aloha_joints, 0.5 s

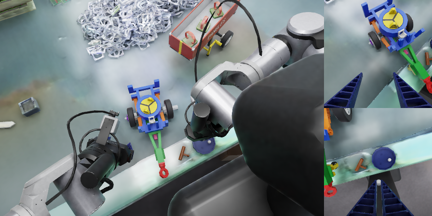R joints -72 -40 74 -128 -71 90 28, 198 -61 124, 0 -2 -100, -26 -96 2, 11. L joints -68 95 -92 -139 40 30 45, 312 185 153, 40 -41 -82, -71 -71 0, 65. Camera 92 151 918, 31 -17 -94, -48 -88 0
[-1.180, 1.653, -1.597, -2.420, 0.695, 0.520, 0.790, 0.63, -1.256, -0.707, 1.288, -2.230, -1.232, 1.573, 0.486, 0.10]

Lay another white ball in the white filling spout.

[-1.180, 1.653, -1.597, -2.420, 0.695, 0.520, 0.790, 0.63, -1.448, -0.558, 1.211, -1.926, -1.365, 1.598, 0.368, 0.00]
